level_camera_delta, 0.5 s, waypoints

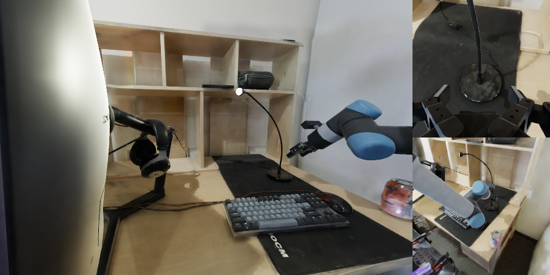R 424 188 615, -26 72 64, 93 2 36, 85. Camera 339, 0 16 99, 100 0 0

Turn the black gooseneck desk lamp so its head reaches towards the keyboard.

R471551569503497498500
